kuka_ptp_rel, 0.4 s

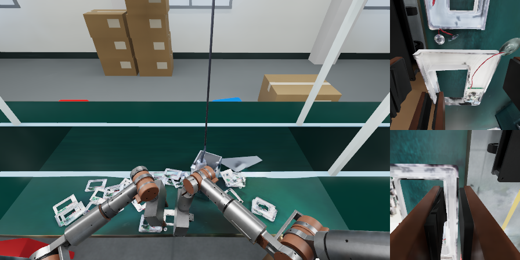R joints -62 112 70 -54 2 80 129, 475 71 70, -1 20 -98, -100 -2 1, 10. L joints -103 -98 131 -93 -9 98 -147, 503 130 91, 0 -16 -99, 100 1 0, 71. Torso joints 581. Base. Camera 153 1 865, 75 0 -66, 0 -100 0

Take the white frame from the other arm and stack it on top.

R: GRIP(5.6)
L: PTP_REL {A1 0.00, A2 -0.02, A3 0.03, A4 0.54, A5 0.10, A6 -0.56, A7 0.00}
L: GRIP(72.0)
